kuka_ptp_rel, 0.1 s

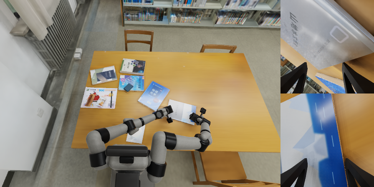R joints -26 70 -44 -62 98 25 -15, 413 -545 23, 57 5 -82, -39 -86 -33, 55. L joints -23 -39 -55 -27 -101 0 -31, 478 -323 33, 51 -43 -74, -13 82 -56, 54. Camera -117 -45 1287, 52 -1 -85, 2 -100 2

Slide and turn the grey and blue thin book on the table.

R: PTP_REL {A1 0.11, A2 0.12, A3 -0.19, A4 -0.36, A5 0.19, A6 -0.26, A7 0.13}
L: PTP_REL {A1 0.80, A2 1.05, A3 -0.23, A4 -2.72, A5 -0.54, A6 -0.38, A7 -1.63}
L: GRIP(55.0)
